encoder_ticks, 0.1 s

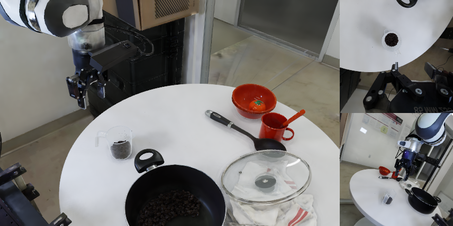R joints 10 15 4 -138 1 148 -87, 456 116 230, -10 0 -100, -98 -17 10, 68. Camera 105 -497 737, 57 52 -63, 67 -74 0
2161,2215,2091,473,2062,3728,1063,68

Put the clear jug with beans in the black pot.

2153,2304,2109,478,1986,3855,887,68
